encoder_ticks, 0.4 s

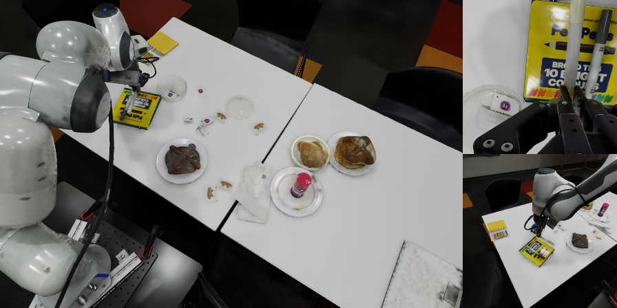R joints -1 35 26 -107 -22 137 16, 586 251 120, 0 0 -100, -34 94 1, 10. Camera 101 -429 1072, 40 22 -89, 50 -87 1
2034,2444,2345,833,1801,3606,2226,10

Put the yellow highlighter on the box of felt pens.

2097,2576,2284,921,1761,3652,2287,0
